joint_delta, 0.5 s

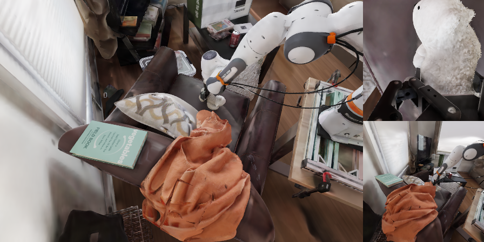R joints 6 69 -10 -90 11 151 12, 605 -73 89, -11 -9 -99, 36 93 -12, 75. Camera 443 675 1047, 22 -46 -86, -90 -44 0

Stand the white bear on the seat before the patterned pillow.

R499539499538506516513514
